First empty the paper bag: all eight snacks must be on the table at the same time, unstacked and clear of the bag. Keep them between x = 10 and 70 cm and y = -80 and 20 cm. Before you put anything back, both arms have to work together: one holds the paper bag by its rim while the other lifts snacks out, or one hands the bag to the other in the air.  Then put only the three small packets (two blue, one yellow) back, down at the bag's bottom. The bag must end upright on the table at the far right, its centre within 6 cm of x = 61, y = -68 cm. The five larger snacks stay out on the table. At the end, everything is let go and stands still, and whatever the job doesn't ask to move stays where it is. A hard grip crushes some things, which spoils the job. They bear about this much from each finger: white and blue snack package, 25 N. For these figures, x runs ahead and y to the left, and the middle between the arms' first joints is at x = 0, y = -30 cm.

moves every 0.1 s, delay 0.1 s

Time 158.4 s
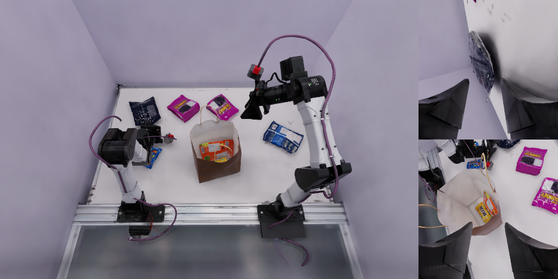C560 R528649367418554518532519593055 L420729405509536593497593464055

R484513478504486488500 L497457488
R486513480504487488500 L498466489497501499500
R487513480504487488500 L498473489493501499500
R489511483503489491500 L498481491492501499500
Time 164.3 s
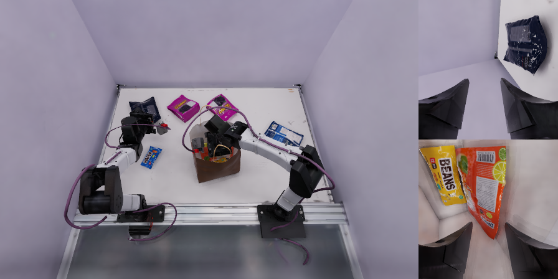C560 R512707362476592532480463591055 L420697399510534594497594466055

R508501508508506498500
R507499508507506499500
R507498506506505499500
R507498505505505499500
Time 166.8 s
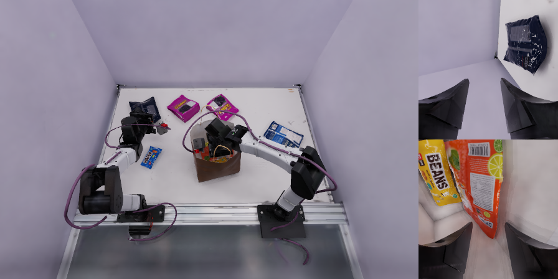C560 R514708364479589540485456589055 L420697399510534594497594466055

R501518499
R501518498
R501518498
R501521498497499498500
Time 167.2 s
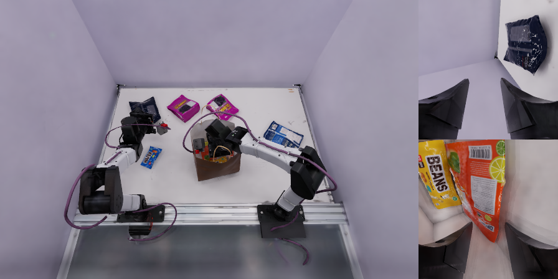C560 R514709365478588542485455588054 L420697399510534594497594466055

R501522498497499498500
R503519497493497496472
R505520495488494494472
R506520494488494493480
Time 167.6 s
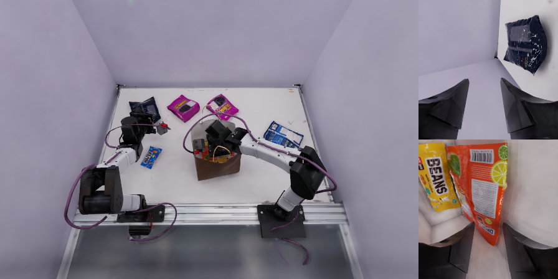C560 R514710365478588542485454587038 L420697399510534594497594466055

R505517493488495495500
R504513491490497496473
R503511491491498497473
R504512491491498497480
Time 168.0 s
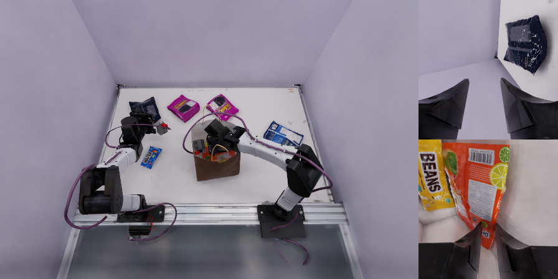C560 R514711366479589540481456588014 L420697399510534594497594466055

R505516489490498497493
R506517489490498497500
R506517489491498496500
R505517489492499496500
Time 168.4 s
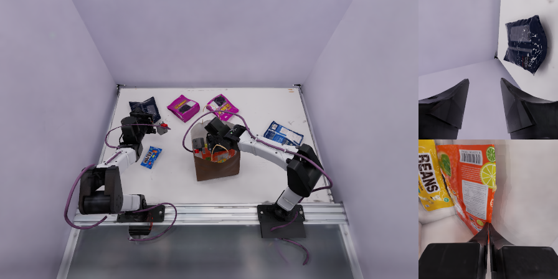C560 R513710367478589539481456588000 L420697399510534594497594466055

R506517489492499496500
R506516488493499496500
R506516488493500496500
R506516488493500496500
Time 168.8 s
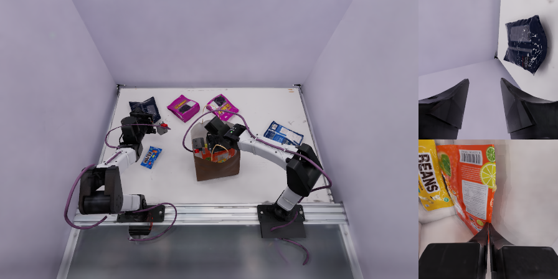C560 R513710367478590539480457588000 L420697399510534594497594466055

R506516488493500496500
R506516488493500496500
R506516488493500496500
R506516488493500496500
R506516488493500497500
R506516488493500496500
R506516488493500496500
R506516488493500496500
R506516488493500497500
R506516488493500496500
R506516488493500496500
R500500500500500500500
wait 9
R502490497500502500500
R504480495501504501500
R504481495501504501500
R503482498501504501500
R503484499503505502540
R504486499504506503540
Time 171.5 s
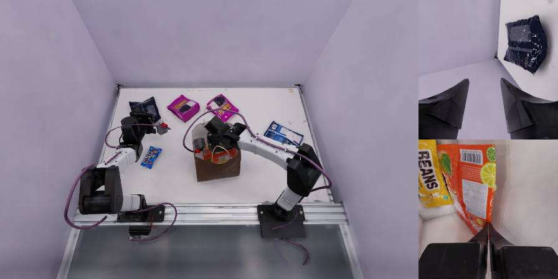C560 R515710365481591536480461590003 L420697399510534594497594466055

R504488499505507503540
R503489500507507504514
R504490499507508504510
R503487500508507505505
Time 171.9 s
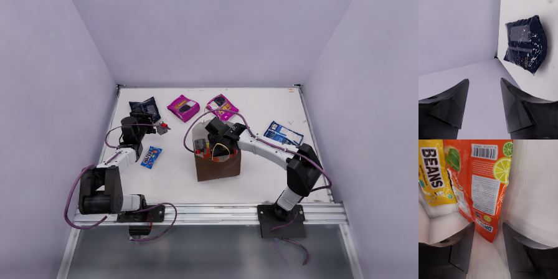C560 R517712363484593533482464592049 L420697399510534594497594466055

R499481504510506506500
R497479506510505506500
R496479507510504505500
R496479507510503505500
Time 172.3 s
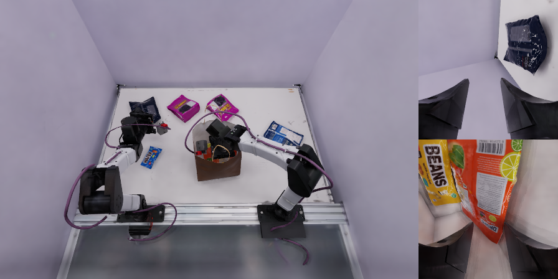C560 R518713362485593533485465593051 L420697399510534594497594466055

R495479507510503505500
R496481507509502505500
R496486505506502504500
R498494503503501502500
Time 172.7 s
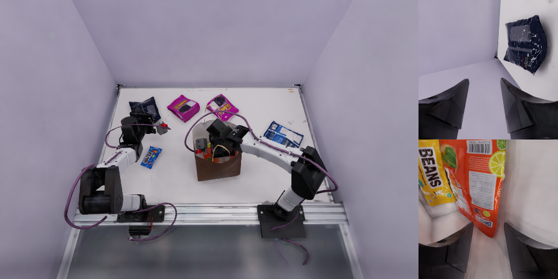C560 R517708363482590539488458590051 L420697399510534594497594466055

R499501501
R500503501
R500503500
R500503500
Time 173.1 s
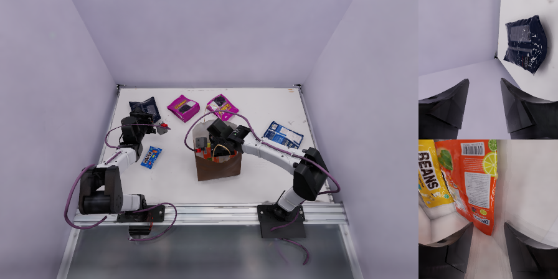C560 R517707364481589542490456589051 L420697399510534594497594466055

R500503500
R500503500
R500503500
R500503500
R500503500
R500502500
R500508499
R500513499
R500517498
R499518498
R497511499
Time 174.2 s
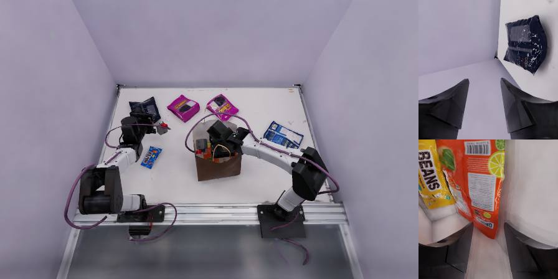C560 R518711363482590541489457590051 L420697399510534594497594466055

R497509499
R496509499
R497511499
R498511498499500500500
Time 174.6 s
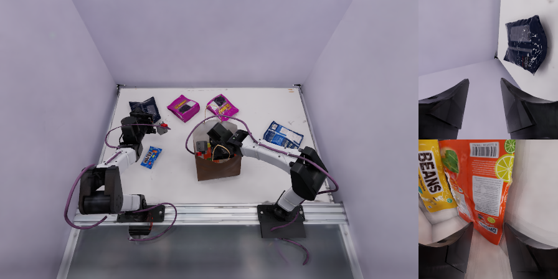C560 R518714363482590540489457590051 L420697399510534594497594466055

R498511499
R499512498
R499513498
R499512498
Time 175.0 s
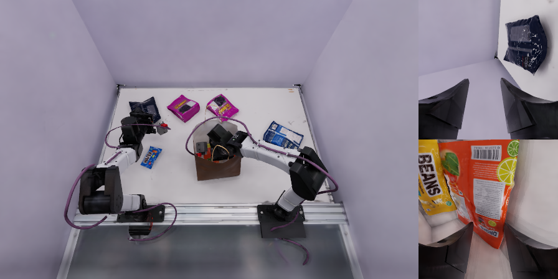C560 R517715362480589540489457590051 L420697399510534594497594466055

R500508498
R500505499
R500504499
R500504499
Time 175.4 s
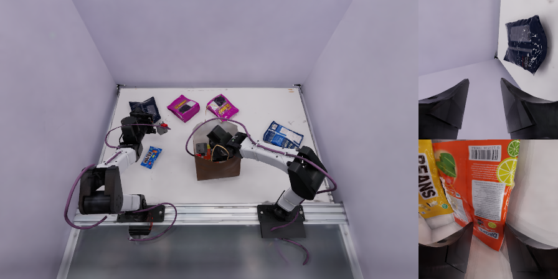C560 R517717362481590540489458590051 L420697399510534594497594466055

R500503499
R501503499
R501503500
R501502500
hold
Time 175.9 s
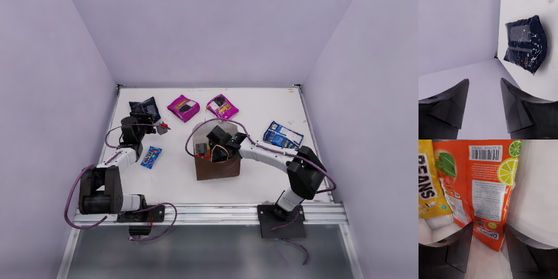C560 R517718362481590540489458590051 L420697399510534594497594466055

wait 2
R502499497495498498475
R504498495491496497475
R504498493490496497481
R505500492490496497492
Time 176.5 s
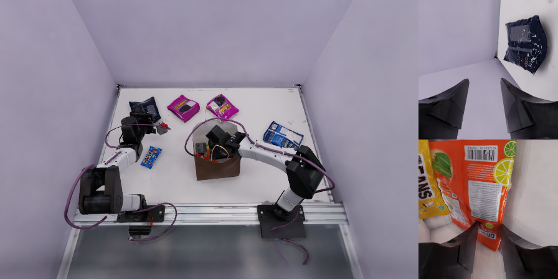C560 R517717363482590540489458590034 L420697399510534594497594466055

R504501491491496498495
R503500491492496499469
R503500491492496499469
R504501491492496499471
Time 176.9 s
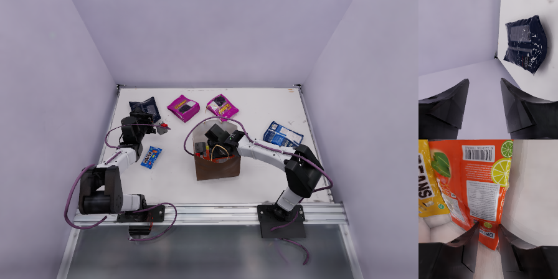C560 R516717363483591539488459590028 L420697399510534594497594466055

R504503491493497499474
R505506490493497499480
R505507490494497498483
R505507490494497498484
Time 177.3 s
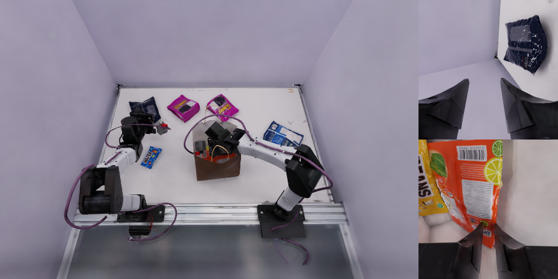C560 R516715363482591538488460591016 L420697399510534594497594466055

R506508489493497498487
R506510487493498498490
R508511485492499497495
R508512483491499497500
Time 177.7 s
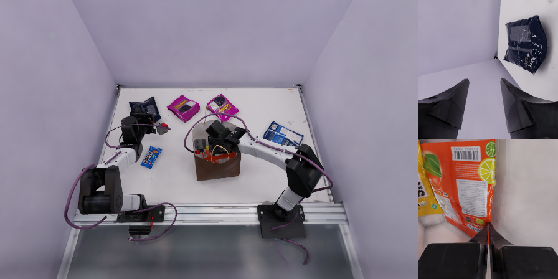C560 R516714365481590539487459590000 L420697399510534594497594466055

R506509487494500498500
R504505493497500499500
R502501499
R500498503
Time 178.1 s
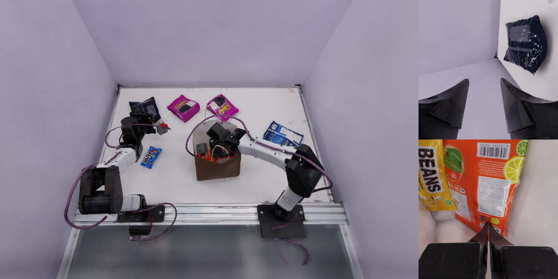C560 R518718360483594530484467593000 L420697399510534594497594466055

R498496505503502501500
R498496506503502501500
R497495506503501501500
R497496505503501501500
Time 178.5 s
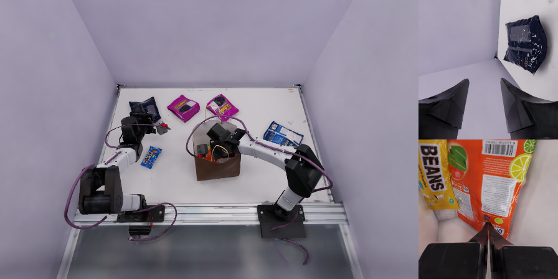C560 R519718359484594529484469594000 L420697399510534594497594466055

R496495505503500501500
R496495505503500501500
R496495505503500501500
R496495505503500501500
R496495505503500502500
R496496504
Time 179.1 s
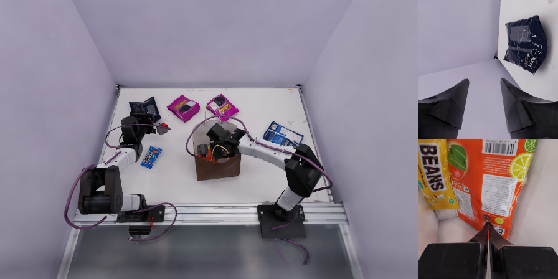C560 R519718359484594530485468593000 L420697399510534594497594466055

R496496504
R496496503
R497497502
R497497501
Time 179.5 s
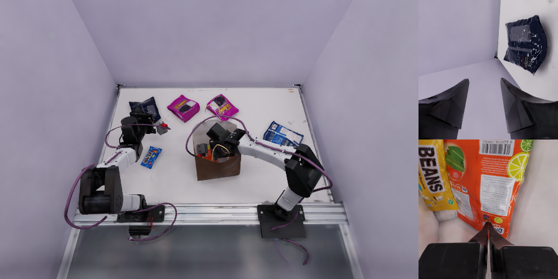C560 R518718360484594531485466593000 L420697399510534594497594466055

R498497500
R499498500
R499498500
R499498499
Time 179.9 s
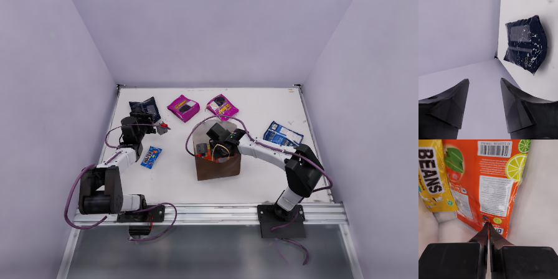C560 R518718361483593532485466593000 L420697399510534594497594466055

R499498499
R499498499
R500498499
R500498499
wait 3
R499490500498502502500
R497482499496504505500
R494483499494506507540
R495489498493508507540
R497498496491508506540
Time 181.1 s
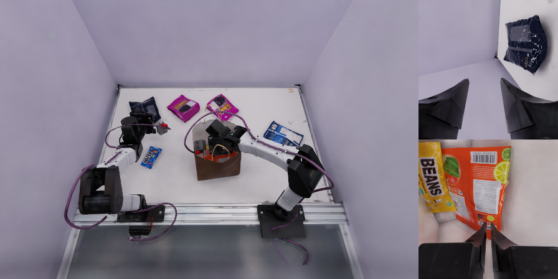C560 R515713361478592532488465593022 L420697399510534594497594466055

R501504496492507503534
R503505498494505501530
R504507498495504500519
R505507498495503499500
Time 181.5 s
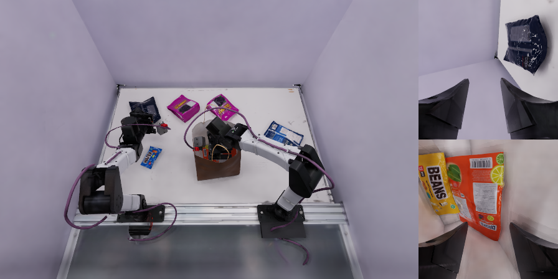C560 R513711361475592529494468595071 L420697399510534594497594466055

R505507499496503499500
R505507500496503499500
R504506500497502499500
R503506500498502498500
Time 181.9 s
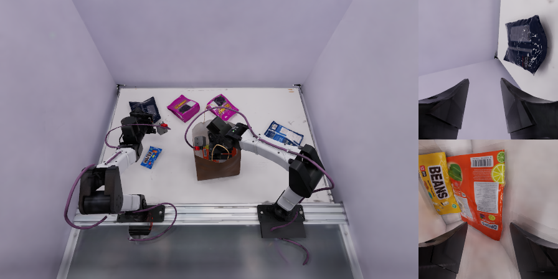C560 R514711360475593528495470595071 L420697399510534594497594466055

R501506500
R501505500
R501503500
hold
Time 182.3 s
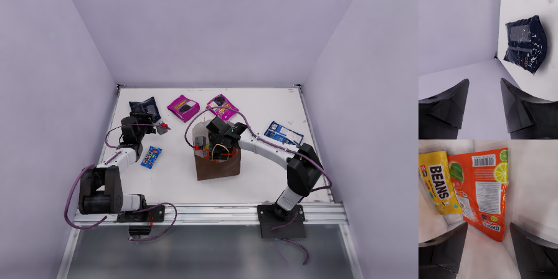C560 R515713360477594526496472596071 L420697399510534594497594466055

hold
hold
R506499491493499496460
R511498482487498492460
R516504475481497489460
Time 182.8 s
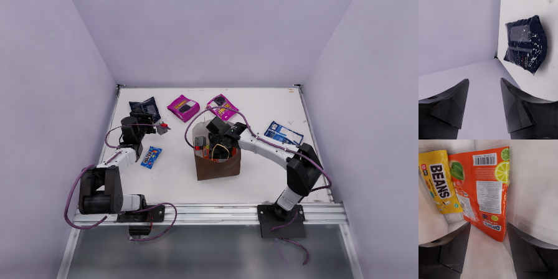C560 R515713360478594525496474596047 L420697399510534594497594466055

R521513469477496486475
R523527467476495485480
R522532470478495486491
R516526477483495491500
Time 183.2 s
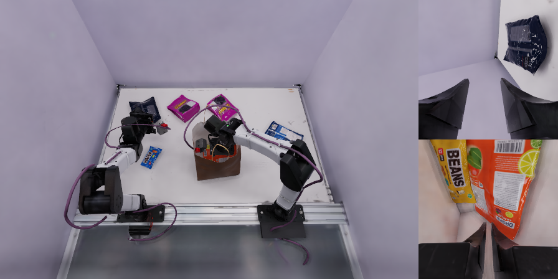C560 R519716354489599508493491599008 L420697399510534594497594466055

R511523483488495494500
R509521487491495496500
R509523488492495496500
R508520489493496497500
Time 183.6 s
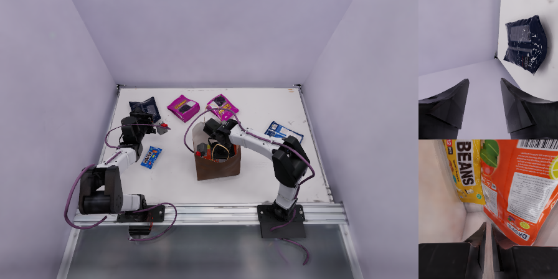C560 R521721351495600499491500600008 L420697399510534594497594466055

R506519491495496498500
R504516493496496499500
R504517493496496499500
R504517493496496498500
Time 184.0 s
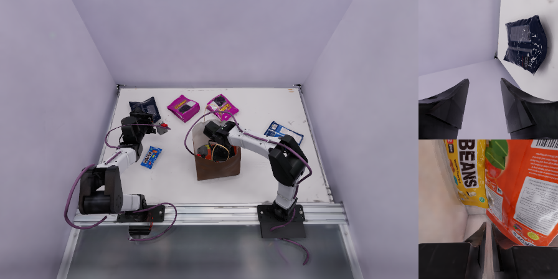C560 R522725350497600497491503600008 L420697399510534594497594466055

R505518493496496498500
R505518493496496498500
R505515493496496499500
R505512493496497499500
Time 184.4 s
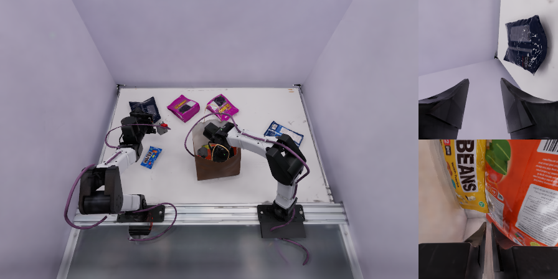C560 R522728350498600496490504599008 L420697399510534594497594466055

R504509493496497499500
R505508493496497499528
R505508493496497499528
R505507493496497499521
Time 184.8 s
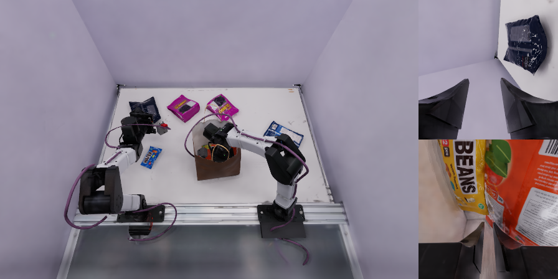C560 R522729350498600496490504599024 L420697399510534594497594466055

R505507494497497499500
R503505496498498499500
R501502498
R500500499
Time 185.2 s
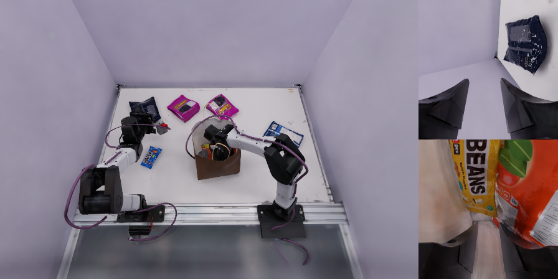C560 R523730349499600493488507599035 L420697399510534594497594466055

R500499500500500500527
R500499500500500500527
R500499500500500500521
R501501501501500499510
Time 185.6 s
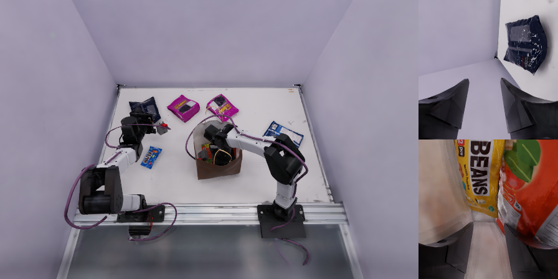C560 R523730348499600491487509599052 L420697399510534594497594466055

R501502503502500499508
R501502504502500499508
R501502504502500499508
R501502504503500499508
R501502504503500499508
R501502504503500499508
R501502504503500499508
R501502504503500499508
R501502504503500499508
R501502504503500499508
R501502504503500499508
R501502504503500499508
R501502504503500499508
R501502504503500499508
R501502504503500499508
R501502504503500499508
R501502504503500499460
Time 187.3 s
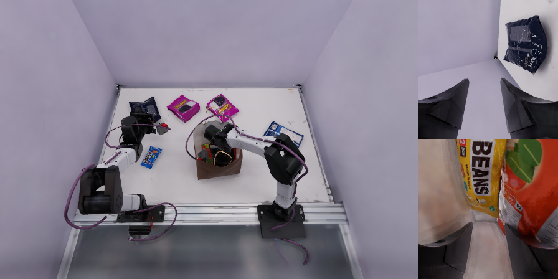C560 R523730347499600491487509599054 L420697399510534594497594466055

R501502504503500499460
R501502504502500499467
R502500503
R501499502
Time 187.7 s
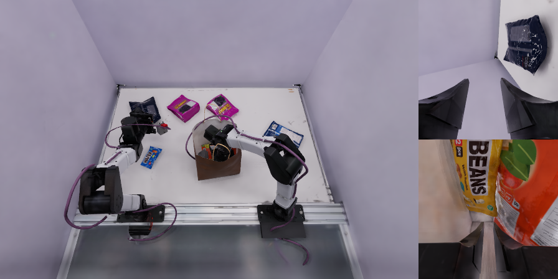C560 R523730348498600492487508599015 L420697399510534594497594466055

hold
hold
R499487501501501501500
R497475502502502502500
